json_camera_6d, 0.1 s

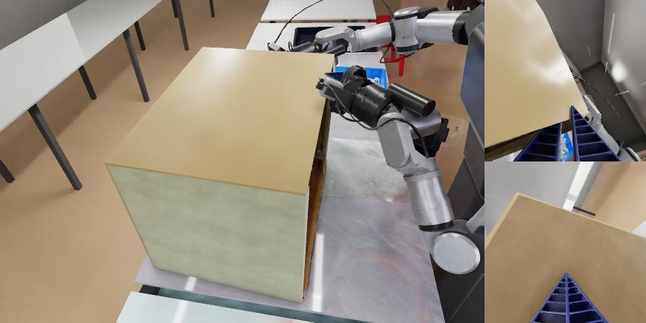R 36 -283 1161, -94 33 -3, 13 44 89, 0. L 227 -227 907, -46 -55 70, 36 -84 -41, 14. Camera 848, -8 -75 -66
{"right": {"position": [0.036, -0.283, 1.161], "rotation": [-0.307, -0.833, 0.460, 0.126, 0.443, 0.887], "gripper": 0.000}, "left": {"position": [0.227, -0.227, 0.907], "rotation": [-0.810, -0.064, -0.583, 0.363, -0.836, -0.412], "gripper": 0.014}}

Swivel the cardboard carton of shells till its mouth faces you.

{"right": {"position": [0.035, -0.279, 1.148], "rotation": [-0.335, -0.820, 0.464, 0.110, 0.455, 0.884], "gripper": 0.000}, "left": {"position": [0.230, -0.231, 0.906], "rotation": [-0.812, -0.069, -0.580, 0.371, -0.828, -0.420], "gripper": 0.000}}
